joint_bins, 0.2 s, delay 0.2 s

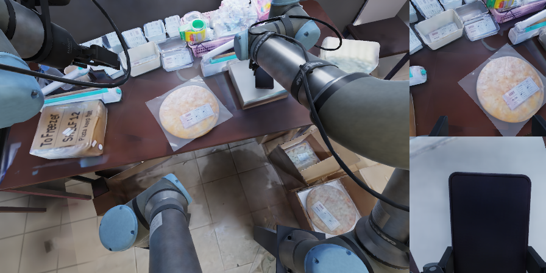R joints -65 -122 -80 -69 91 20, 674 -106 116, 0 -1 -100, 8 -100 1, 76. L joints -45 -54 -109 -86 71 40, 376 341 433, 50 0 -87, 2 -100 1, 88. Camera 82 0 759, 38 15 -92, 16 -98 -9

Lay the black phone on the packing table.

112 131 122 130 128 112 105 128 128 128 128 128 128 255
